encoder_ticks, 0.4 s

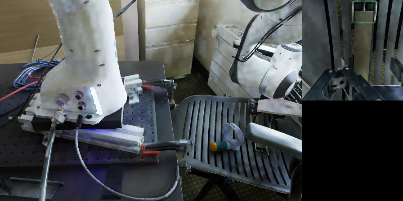R joints -3 80 17 -87 -47 167 -31, 187 -577 -231, 9 -7 -99, 27 96 -4, 63. Camera -498 -116 460, 77 -3 -64, -3 -100 0
2008,2961,2239,1058,1516,3944,1694,63

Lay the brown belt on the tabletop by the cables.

2031,3057,2256,1188,1539,3911,1658,62
